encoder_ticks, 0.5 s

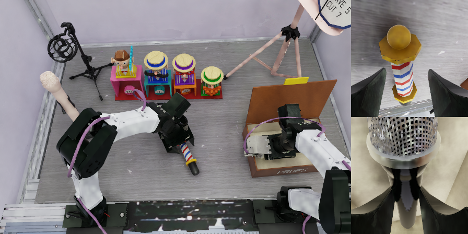R joints 0 69 31 -41 -4 -94, 206 -330 31, 20 7 -98, 98 6 21, 32. L joints -44 104 63 -30 6 -67, 230 11 30, 13 -29 -95, 35 -88 32, 56. Camera -167 13 957, 49 3 -87, -2 -100 -4
2051,2828,2401,1585,2007,984,32,1545,3235,2765,1705,2121,1290,56

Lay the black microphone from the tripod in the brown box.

2051,2828,2396,1597,2012,991,0,1540,3238,2765,1693,2111,1288,56
